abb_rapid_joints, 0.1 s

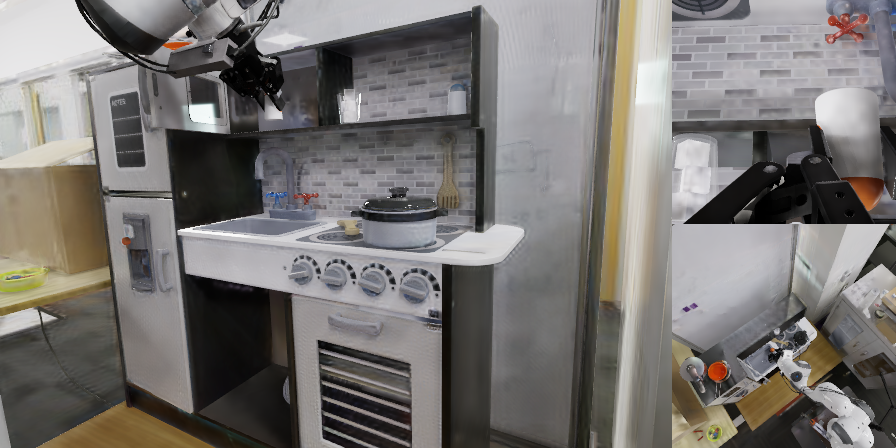R joints -12 13 15 -119 -47 177 45, 727 84 250, 74 3 -68, -2 100 2, 31. Camera 114 -472 145, 81 56 -16, 56 -83 -4
MoveAbsJ [-12.4,13.0,14.7,-119.0,-46.8,177.1,45.3], vmax, fine, tool0;
g_MoveTo 31.3;

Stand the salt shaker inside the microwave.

MoveAbsJ [-18.6,19.3,24.9,-110.8,-35.9,173.5,28.1], vmax, fine, tool0;
g_MoveTo 0.0;
